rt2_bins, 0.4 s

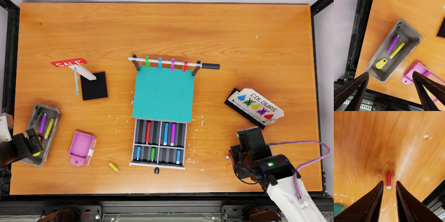R 199 -253 31, -2 0 -100, -97 -24 2, 23. L 252 411 115, 18 8 -98, 38 -92 0, 88. Camera 298 -3 755, 8 -2 -100, 0 -100 2

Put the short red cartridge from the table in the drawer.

0 128 128 124 128 128 129 187 128 128 128 128 128 128 1
